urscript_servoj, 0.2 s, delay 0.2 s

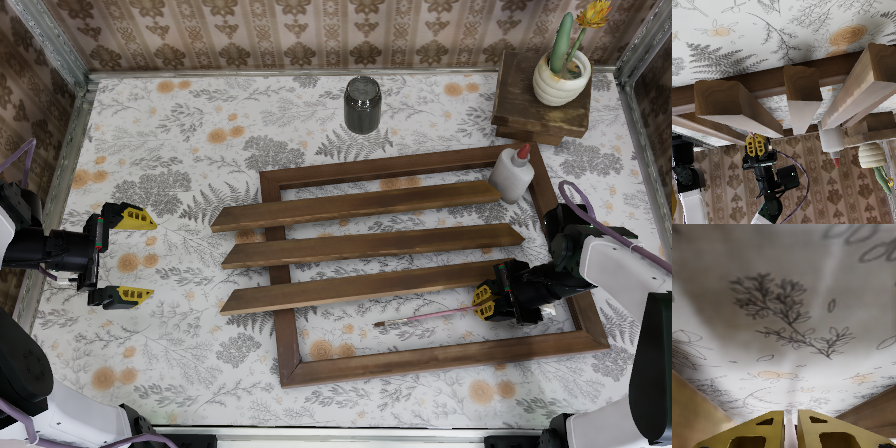R joints -3 94 46 -49 -38 76, 230 -216 31, -7 62 -78, -99 -13 -2, 3. L joints 28 99 71 -82 49 -54, 275 306 141, 14 -77 -62, 99 7 14, 93. Camera -5 -5 855, 43 3 -90, 1 -100 -3
servoj([-0.0548, 1.6463, 0.8101, -0.8564, -0.6694, 1.3195]) # right
rq_move(246) # right
servoj([0.4891, 1.7219, 1.2430, -1.4248, 0.8480, -0.9433]) # left
rq_move(0) # left

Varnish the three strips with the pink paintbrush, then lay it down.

servoj([-0.0521, 1.6466, 0.8126, -0.8718, -0.6619, 1.3215]) # right
rq_move(255) # right
rq_move(1) # left
